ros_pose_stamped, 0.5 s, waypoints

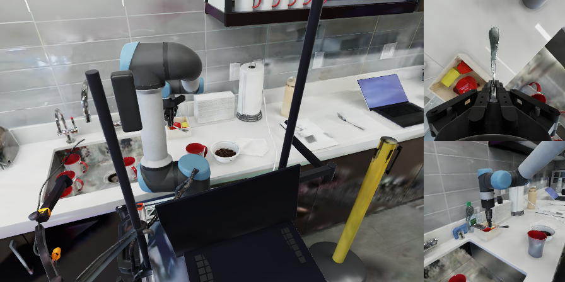R 501 22 122, -4 -1 -100, -70 71 2, 8. Camera -750 141 885, 78 -22 -58, -27 -96 0
pose: {position: {x: 0.5010, y: 0.0220, z: 0.1216}, orientation: {x: 0.378, y: -0.926, z: -0.003, w: 0.018}}
gripper: {position: 0.0079}

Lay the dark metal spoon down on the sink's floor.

pose: {position: {x: 0.4009, y: 0.2411, z: 0.0634}, orientation: {x: 0.438, y: -0.899, z: 0.002, w: 0.006}}
gripper: {position: 0.0000}
